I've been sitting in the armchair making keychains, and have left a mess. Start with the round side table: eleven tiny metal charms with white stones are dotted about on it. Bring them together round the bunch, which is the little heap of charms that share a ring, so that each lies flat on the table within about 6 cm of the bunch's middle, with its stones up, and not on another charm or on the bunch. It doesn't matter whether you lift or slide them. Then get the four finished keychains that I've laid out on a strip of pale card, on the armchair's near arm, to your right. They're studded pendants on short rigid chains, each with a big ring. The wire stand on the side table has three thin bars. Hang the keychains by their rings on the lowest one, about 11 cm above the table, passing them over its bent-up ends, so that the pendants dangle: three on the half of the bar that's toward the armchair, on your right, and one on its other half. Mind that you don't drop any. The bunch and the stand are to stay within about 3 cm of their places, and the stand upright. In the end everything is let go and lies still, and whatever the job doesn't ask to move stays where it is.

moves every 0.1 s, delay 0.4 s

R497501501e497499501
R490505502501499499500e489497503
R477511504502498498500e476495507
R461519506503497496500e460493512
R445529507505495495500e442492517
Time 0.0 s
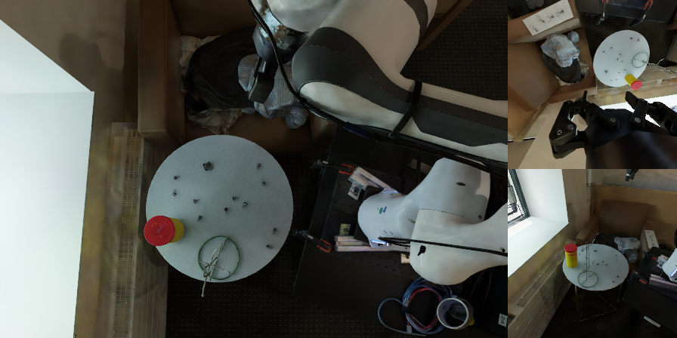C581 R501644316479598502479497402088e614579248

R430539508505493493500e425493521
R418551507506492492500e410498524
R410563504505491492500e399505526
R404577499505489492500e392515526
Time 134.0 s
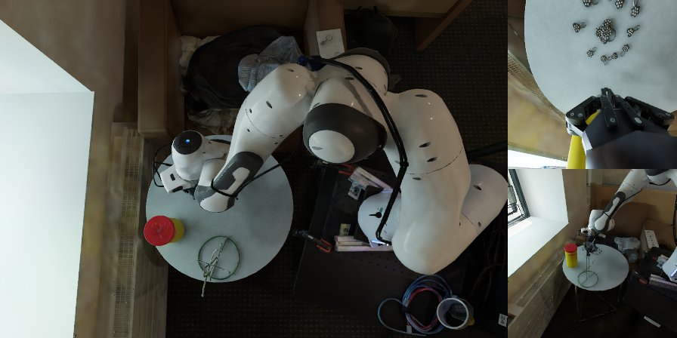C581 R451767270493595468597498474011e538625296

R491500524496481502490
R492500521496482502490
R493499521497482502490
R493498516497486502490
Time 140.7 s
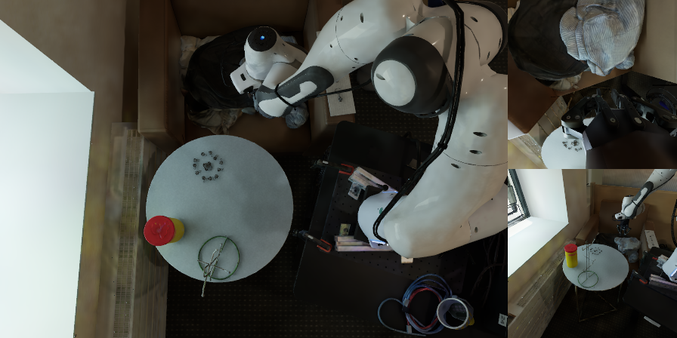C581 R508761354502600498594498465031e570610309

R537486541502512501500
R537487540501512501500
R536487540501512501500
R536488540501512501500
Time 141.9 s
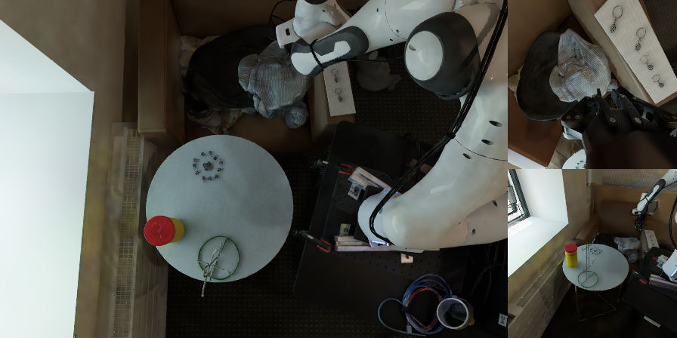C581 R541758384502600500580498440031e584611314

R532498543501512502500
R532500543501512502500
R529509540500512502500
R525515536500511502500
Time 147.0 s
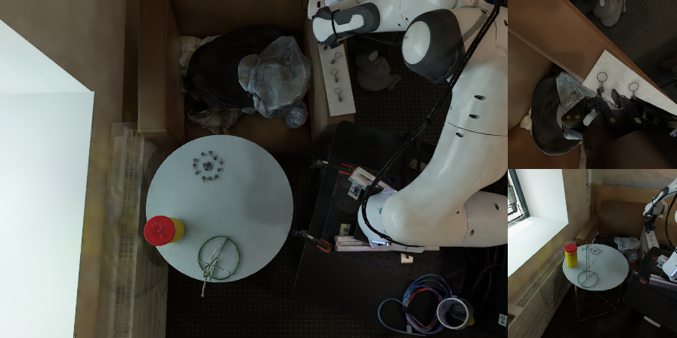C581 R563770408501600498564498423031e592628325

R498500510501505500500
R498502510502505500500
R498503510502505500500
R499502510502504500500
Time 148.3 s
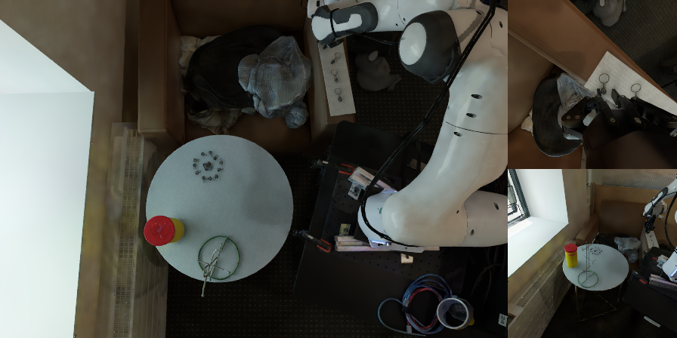C581 R563772409501600498563498422031e591630325

hold
hold
hold
hold
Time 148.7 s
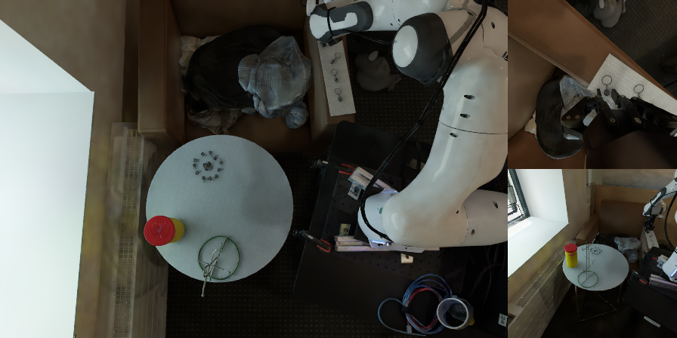C581 R563772411501600500561499421031e589631325

R500500499500500500485
R500500499500500500485
R500500499500500500475
R500501498500500500489
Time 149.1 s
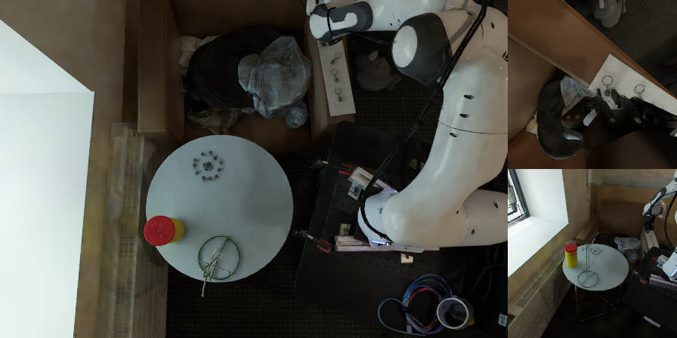C581 R562772411501600500560500420031e589631325

R500501498500500500484
R500501498500499500485
R500492498500499500485
R500483498
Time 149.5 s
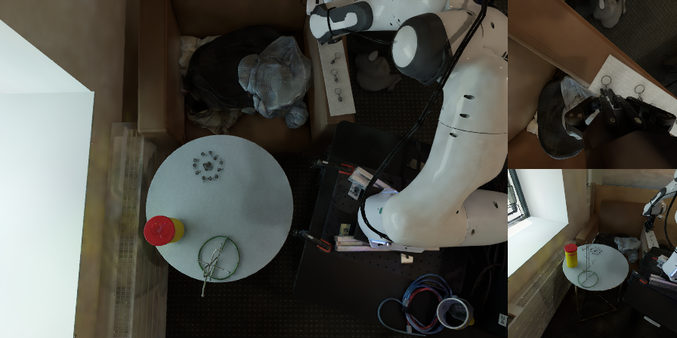C581 R563771411501600500560500420015e589631325

R498463493499505500490
R496443488499511500490
R488434471499518500490
R481432451498522500490
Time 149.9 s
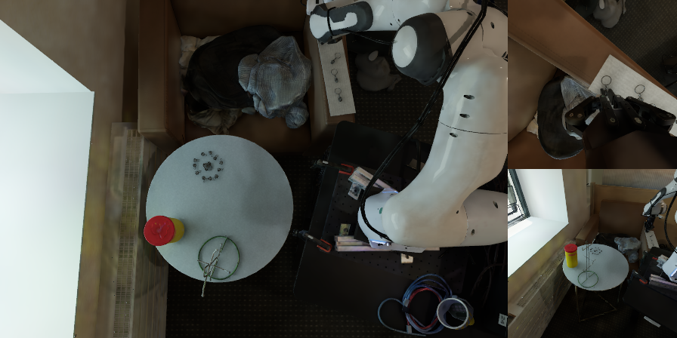C581 R563771412501600500560500420015e589630325

R485447450497516499490
R485461444497515498490
R488473444498515498490
R488480444498517499490
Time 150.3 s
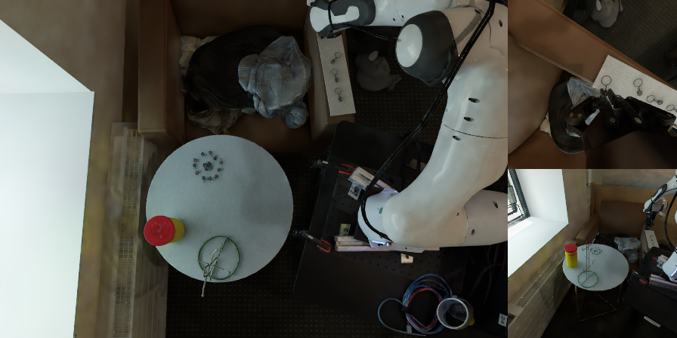C581 R559760412499600502547503412015e588623322

R487483443499517496490
R487482442500518494490
R488480447501516493490
R487479447501516492490
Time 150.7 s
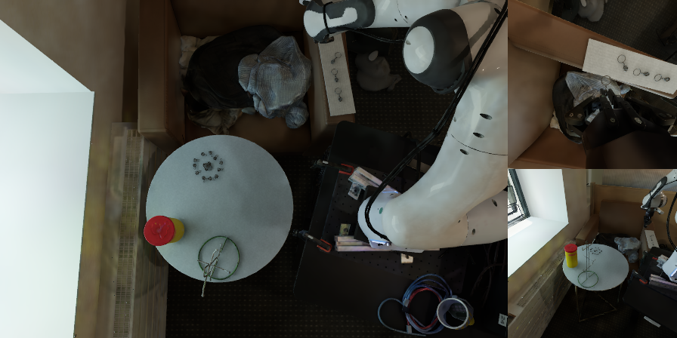C581 R552754399499600500532501405015e584613315

R488478446501516491490
R491479450501515491490
R491479450501515490490
R492479449500516490490
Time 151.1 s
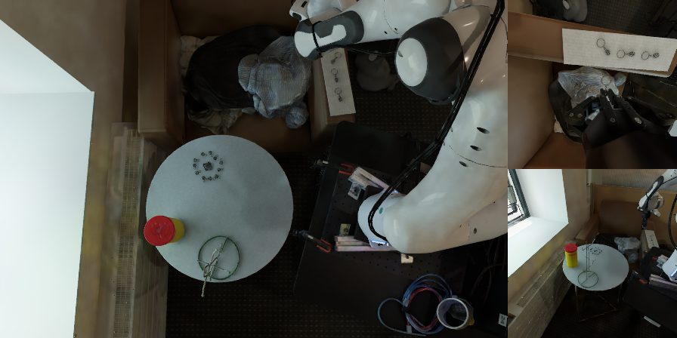C581 R546754386504600500514499401015e577607310

R494480452500515490490
R494479451499515489490
R494479450499515489490
R496479453499514489490
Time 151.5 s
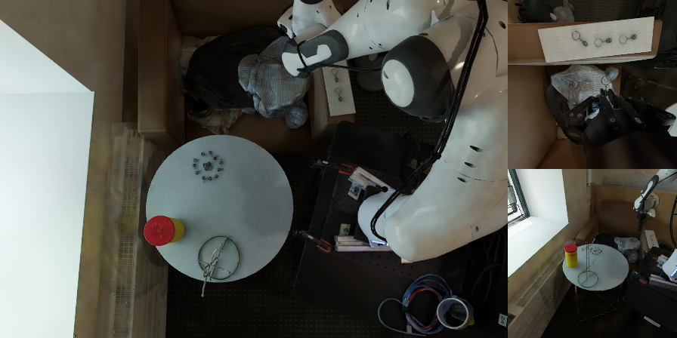C581 R539752374510599499496499400015e570603303

R496479453499514489490
R495480452498515489490
R497480455498514490490
R495480454497515490490
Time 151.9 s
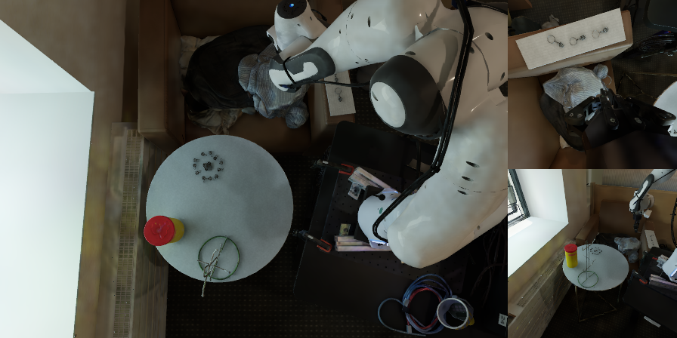C581 R532751361518598495478498402015e564601297

R493480452497516491490
R493480454497516492490
R490480452496516492490
R488480450495517492490
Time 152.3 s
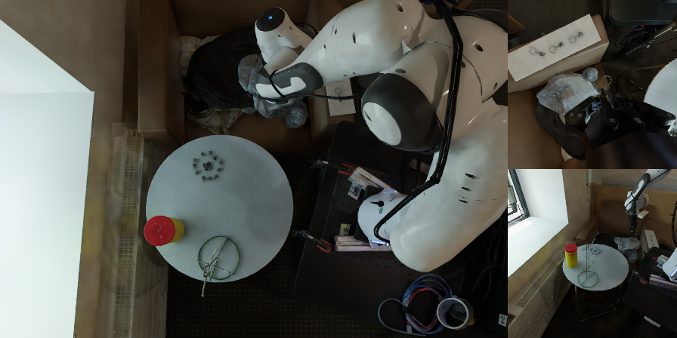C581 R528750350525596490464499407015e560599293

R488480454495516493490
R486480454495517493490
R485480454494517493490
R486480456494516494490
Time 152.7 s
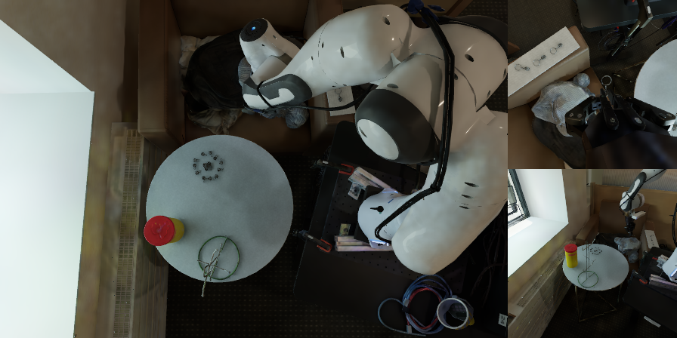C581 R523749337530594482448500414015e557599289

R484481455494516494490
R484481454494517494490
R485482457494516494490
R484482456493516494490
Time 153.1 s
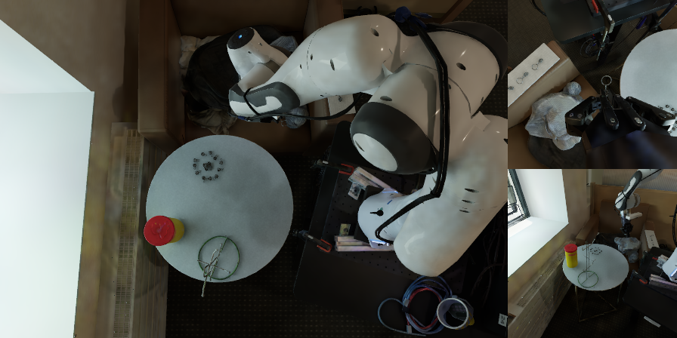C581 R517747325532591472434500425015e555599287

R483483454492517494490
R485484457492516494490
R484485456492516495490
R483485455492517495490
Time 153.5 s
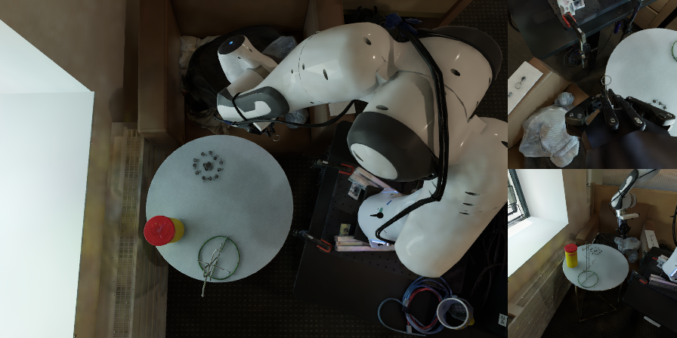C581 R511745313530588462422500437015e553599285

R484486457492516495490
R484487456492516495490
R484488454491516495490
R486488456491515496490
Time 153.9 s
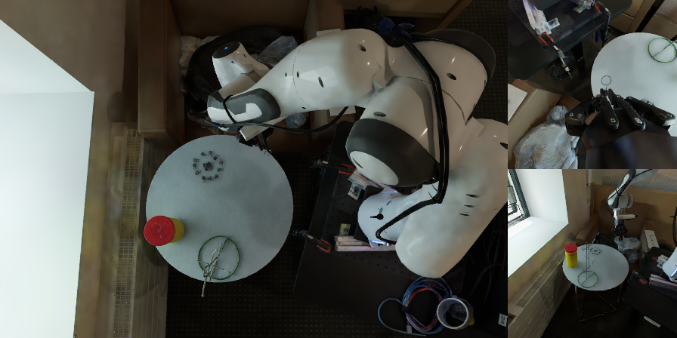C581 R505743301526584451412499452015e552599284

R486489454491515496490
R486488452491516496490
R488488454491515497490
R488488453491516497490
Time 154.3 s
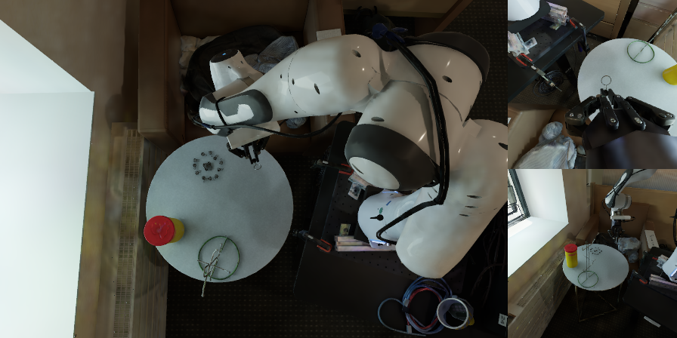C581 R498742290519579442405499468015e551599283

R487488452492516498490
R488489456493515498490
R488490454493515498490
R488491453492516499490
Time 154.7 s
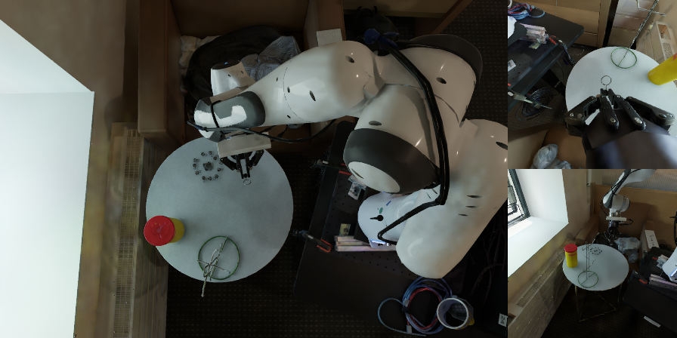C581 R491741278510573432401499485015e550599282

R489491456493515499490
R490495455493516500490
R490497454493516500490
R492498456493515500490
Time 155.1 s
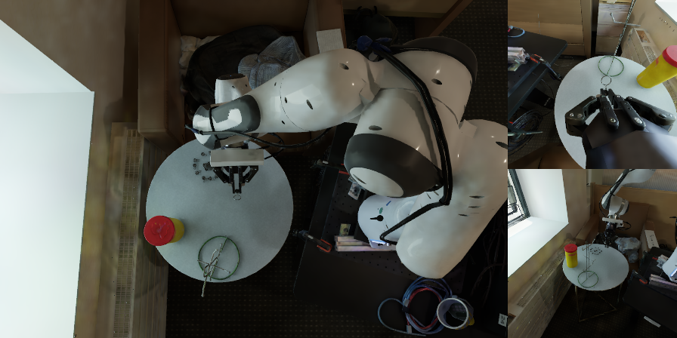C581 R485740266498567426400499502015e549599281

R494503457495511501490
R495507461496508502490
R496508465497505502490
R498508469497503502490
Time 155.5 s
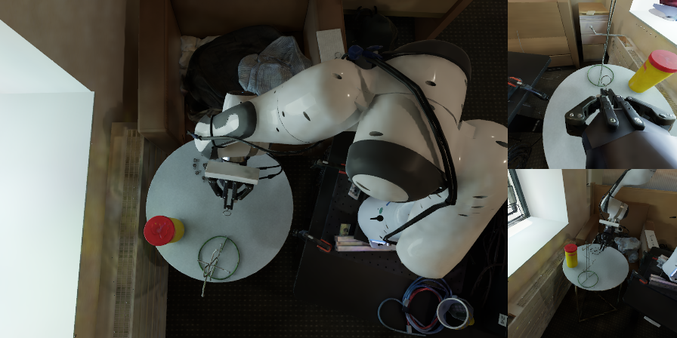C581 R479740254484561422402501521015e548599280

R500505476498501503490
R500503480499500503490
R500501484500499503490
R500500485500499503490
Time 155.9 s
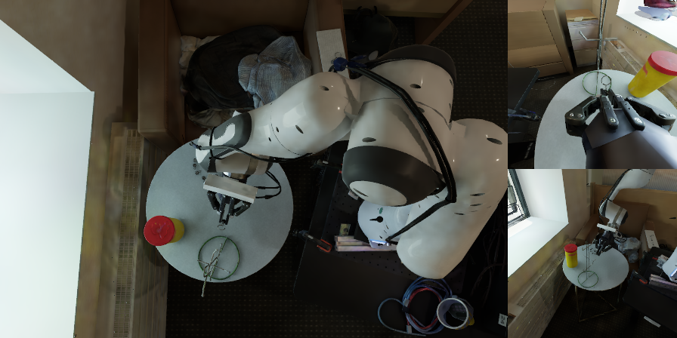C581 R476744244477558422405503530015e546601279

R499499485500498503490
R499499486500498503490
R498499486500498503490
R497499486500498504490
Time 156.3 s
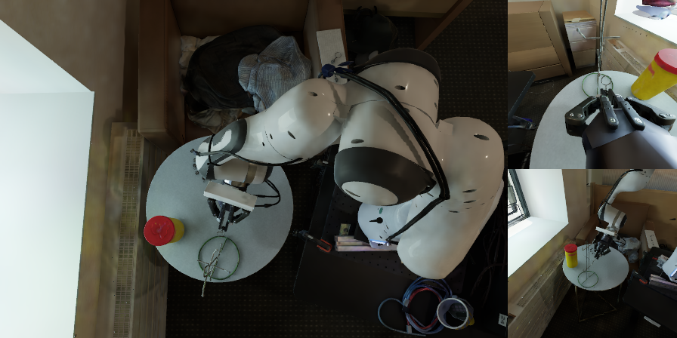C581 R476747240476558422405503532015e544603279

R497499488500498504490
R498497490500498504490
R498496492500498504490
R499494494500498504490
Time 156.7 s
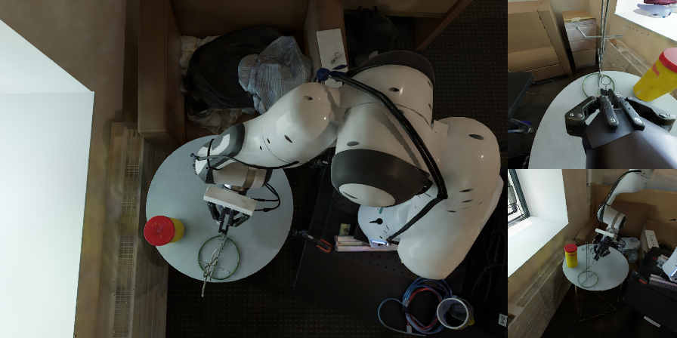C581 R475748238476558422405503532015e542604279

R499494494500498503490
R499494494500498503490
R499494495500498503490
R500495497
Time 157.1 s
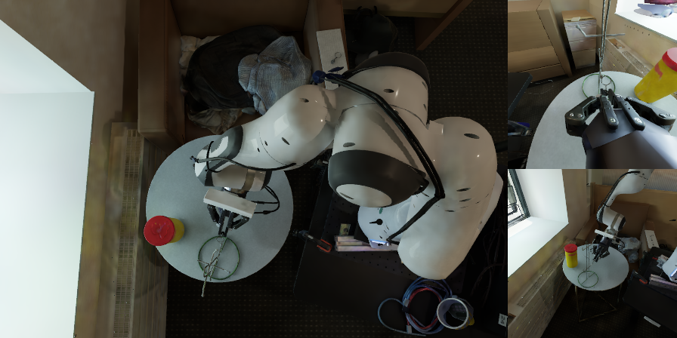C581 R475749237475558422405503532015e542605279

R500496499
R501496501
R501496502
R501497502
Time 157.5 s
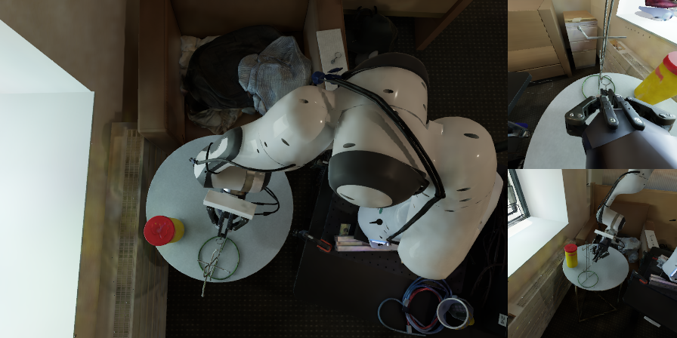C581 R475748235475557422405501530015e542605279

R501497502
R501497502
R501497502
R502497501
R503498500
R503499499
R504499498
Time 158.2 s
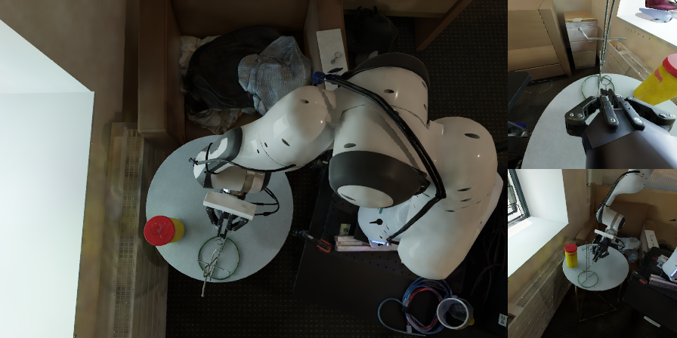C581 R474748235475557422405500530015e542604279

R503499498
R503499498
R501499499
hold
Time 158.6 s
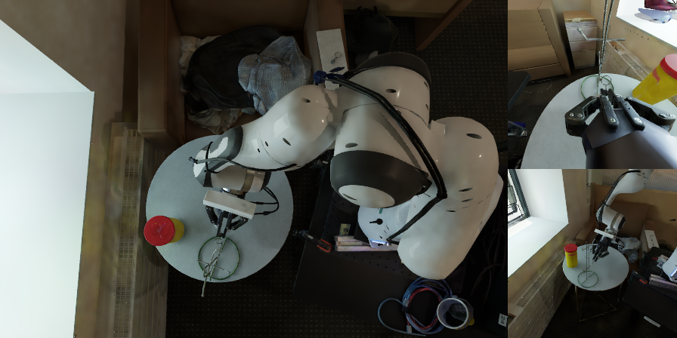C581 R474748236475557422405500530015e542604279

hold
hold
hold
R501500499
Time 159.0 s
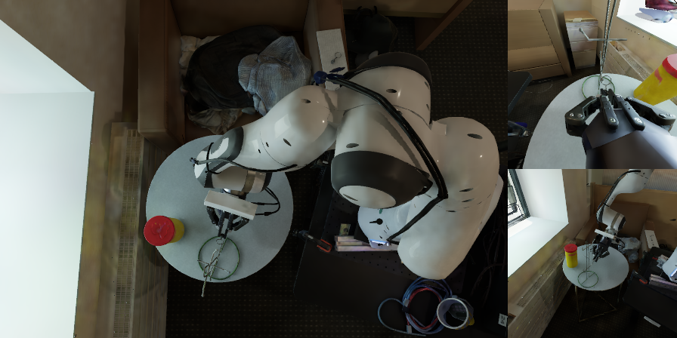C581 R475748235475557422405500530015e542604279

R503501499
R504501499
R505502498
R503501499
R502501499
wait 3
R499503499500501501490
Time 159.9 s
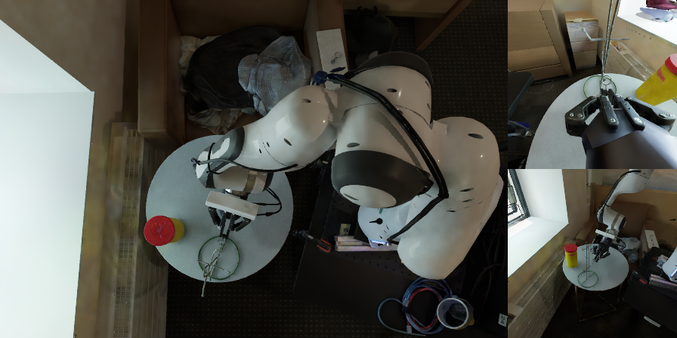C581 R476748235476557421405501530015e542604279

R499505497501502501490
R498508494501503500490
R498511492
R498514493501503500490
R498518495501504500490
R498521496501505500490
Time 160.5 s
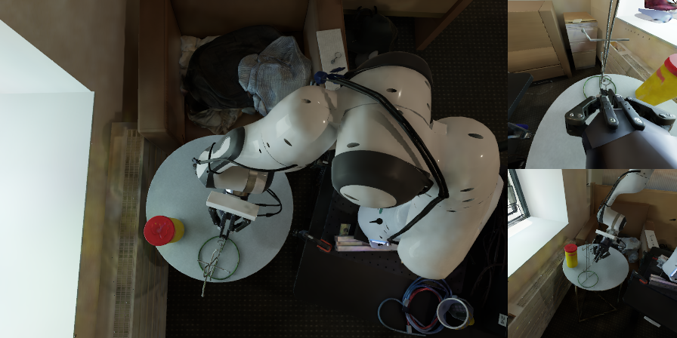C581 R476748234474556422405500532015e542604279

R498525496501505500490
R498522493501503499490
R497519491
R496515490
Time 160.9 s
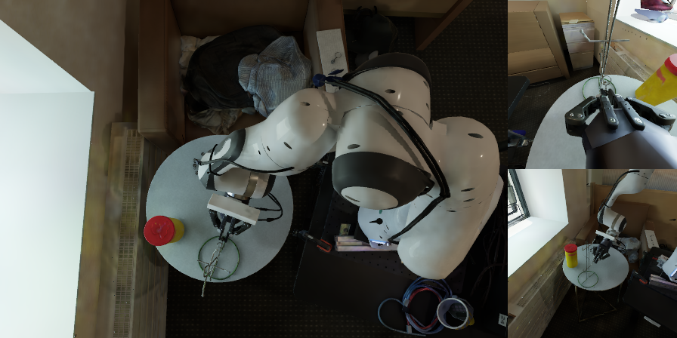C581 R476749232470556423407500536015e542604279

R494512490
R494512489
R494512489
R495512491
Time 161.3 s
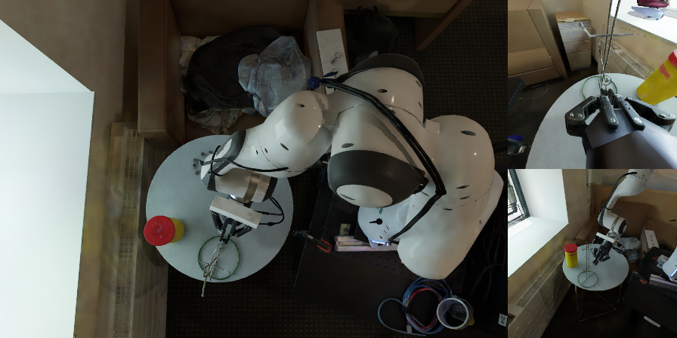C581 R476751231468556424408500539015e541605279

R496513493
R497513495
R497513496
R497513496
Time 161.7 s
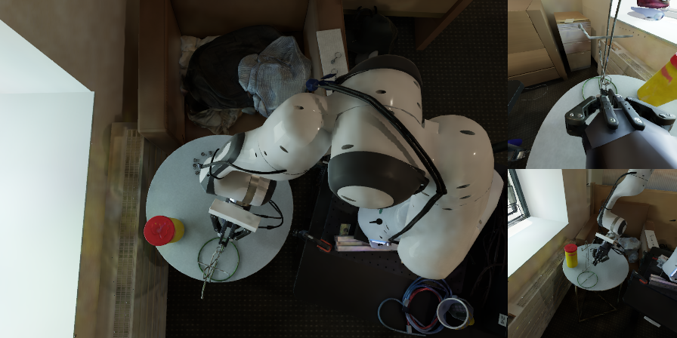C581 R475751229468556424408500539015e541605279

R497513496
R496513496
R495510498
R495507500
R496503502
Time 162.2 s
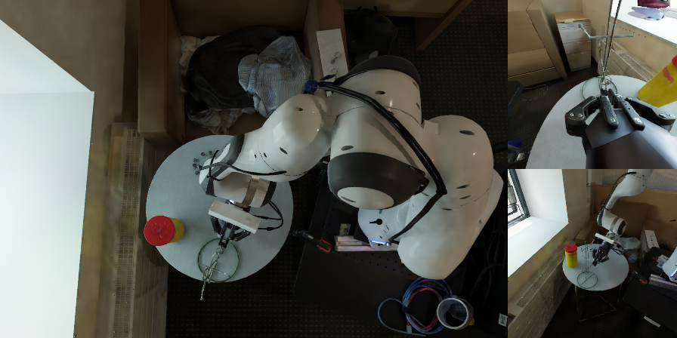C581 R476751228468557424408500539015e540606278

R498501503
R500499503
R501498502
R501498501
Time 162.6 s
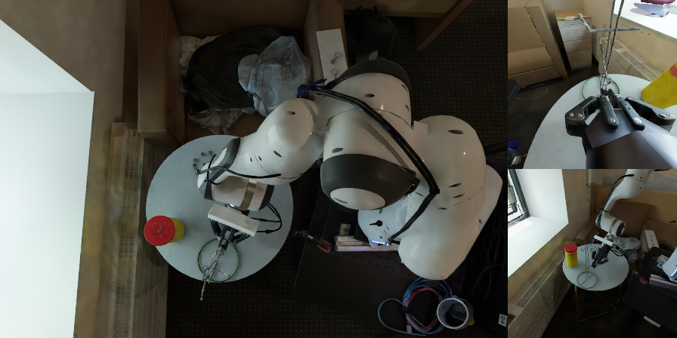C581 R475754226469557424408501538015e538608278

R501497500
R501497500
R501497500
R501497500
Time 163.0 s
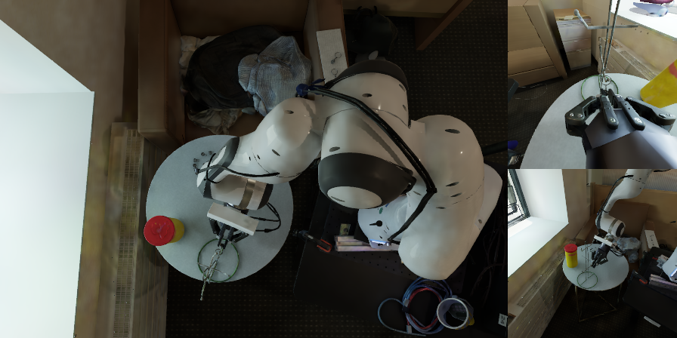C581 R474754227468557424408500539015e538608279

R501497500
R501497500
R501497500
R501497500
R501497500
R501497500
R502498500
R502499499
R503499499
R503500499
R503500500
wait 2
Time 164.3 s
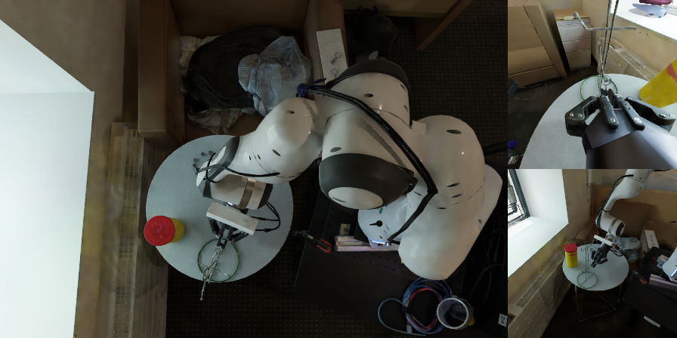C581 R474754227468557424408500539015e538608279

hold
hold
hold
R498500495
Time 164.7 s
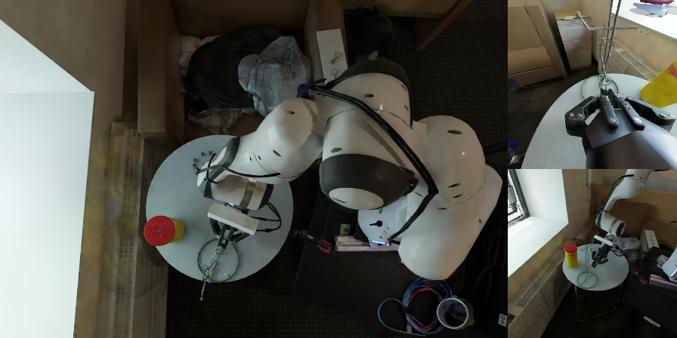C581 R475754227469557424408500539015e538608278

R497500490
R497500491500501500521
R498500492500500500521
R502494503500500501521
R505488513500500501512
R511482526502497500500
R516477536502494499500
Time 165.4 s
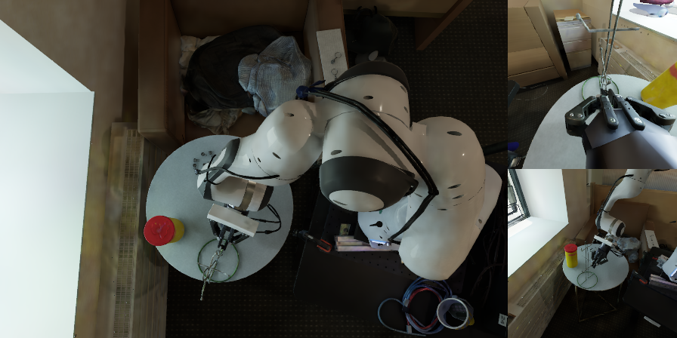C581 R474754226469557424408501539024e538607278

R519477536503492498500
R522480537507488496510
R525484537512484495510
R527489537515481494512
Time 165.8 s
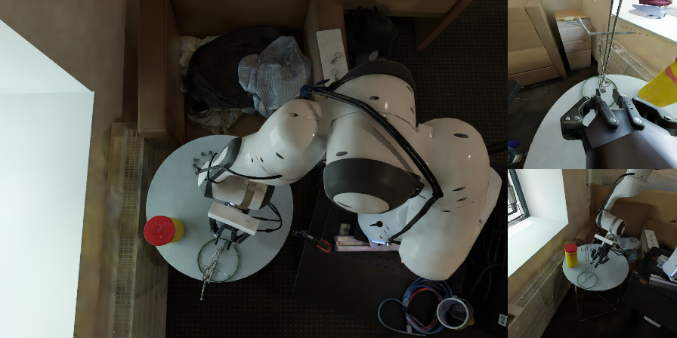C581 R476751230469558424407499537036e541605277

R527491538518480494500
R527495539519479495500
R528498539520479496500
R528501540521479497500
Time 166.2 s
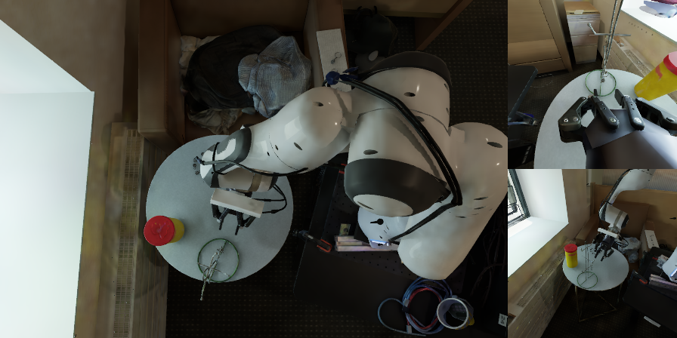C581 R481746242480565427403498525046e547598275

R527504542521479498500
R527505543522479499500
R526504544522479500500
R525504544522479502500
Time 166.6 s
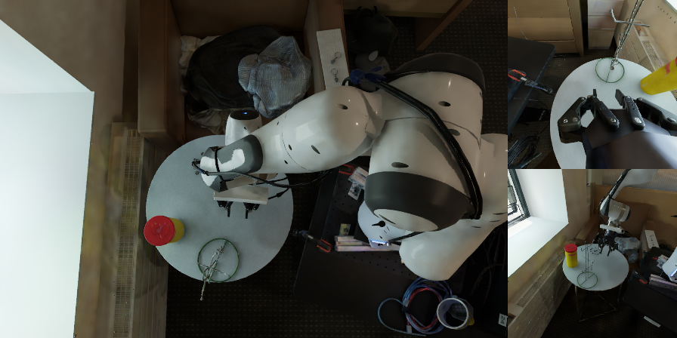C581 R489743253496577437400498504049e551593271

R524503544522479503500
R524502544521478505500
R524502544521478506500
R524501544520477507500
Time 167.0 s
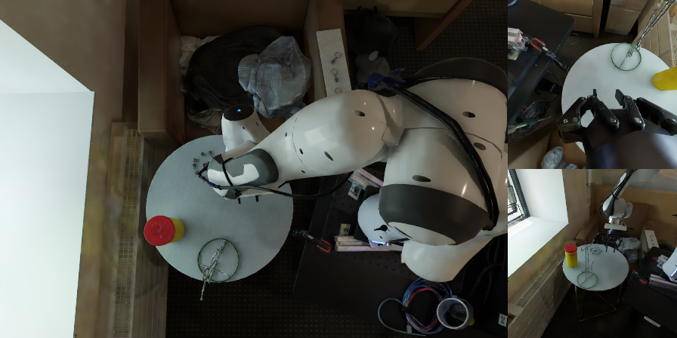C581 R497744265507588453402499483049e555590268

R524501545520476508500
R523501544519475509500
R522501543518475510500
R523501543515475510500
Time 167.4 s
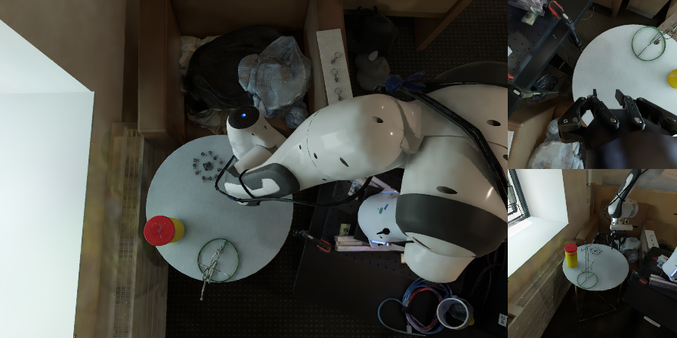C581 R504745277510596473406500465049e559587265

R523500543512474509500
R516499534508479506500
R516499536505479504500
R516500539503478503500
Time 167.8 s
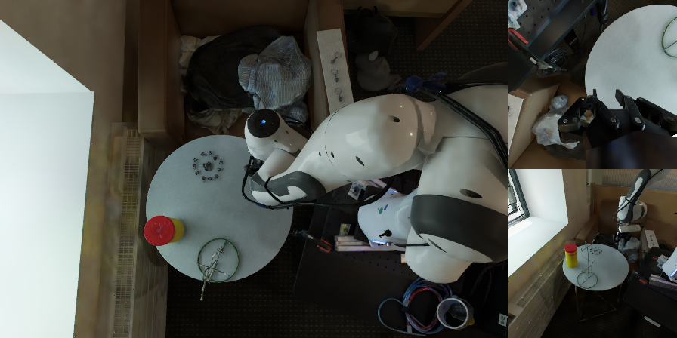C581 R512746290505600492416500446049e563585265

R514500539503479502500
R517501542502478502500
R518503543502476502500
R514503539502478501500
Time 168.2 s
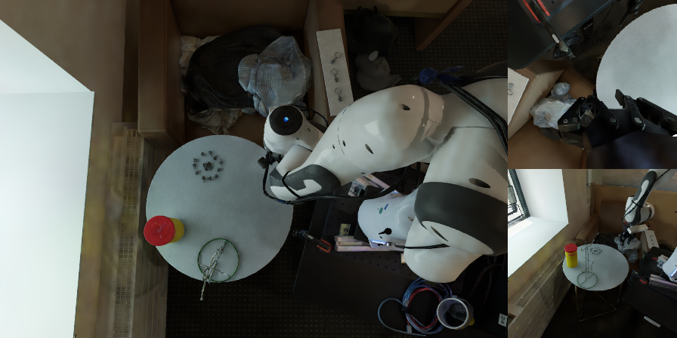C581 R518746299502600497428499431049e565585267

R514505541502477501500
R513506543502476501500
R510507541501478501500
R512509544501477501500
